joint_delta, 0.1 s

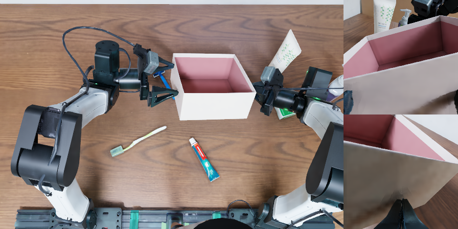R joints -17 101 49 -7 -70 -59, 369 -200 133, 45 84 -29, 89 -46 2, 2. L joints -12 108 56 24 72 14, 371 13 175, 8 -99 -15, -97 -12 23, 94. Camera 19 13 895, 33 0 -94, 1 -100 0

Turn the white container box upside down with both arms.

R514466527422423479501 L467492525435536345500
